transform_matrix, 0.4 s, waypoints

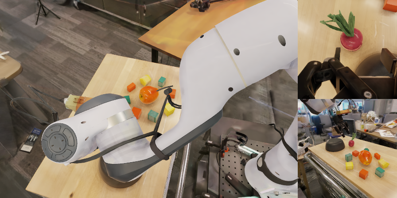R 618 67 100, 15 -49 -86, -99 -15 -8, 68. Camera 384 329 722, 15 -57 -81, -97 -26 0
matrix: 0.084 -0.986 0.146 0.618 -0.861 -0.145 -0.487 0.067 0.502 -0.085 -0.861 0.100; gripper: 0.068

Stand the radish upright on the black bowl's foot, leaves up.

matrix: 0.087 -0.995 0.054 0.634 -0.853 -0.103 -0.512 0.065 0.515 -0.001 -0.857 0.084
